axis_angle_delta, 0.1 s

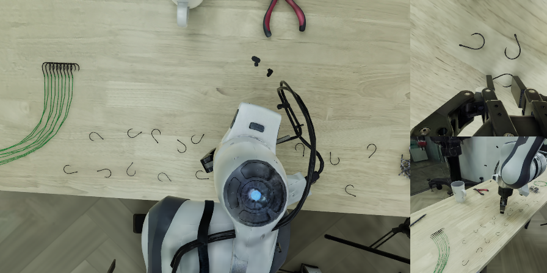R 523 -56 16, -1 1 -100, -47 88 1, 28. Camera 645 -10 751, -15 2 -99, 1 -100 -2

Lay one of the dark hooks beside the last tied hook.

position: 0.1 -0.1 0.4; rotation: -0.47 -0.49 -0.74 0.1; gripper: 0.1
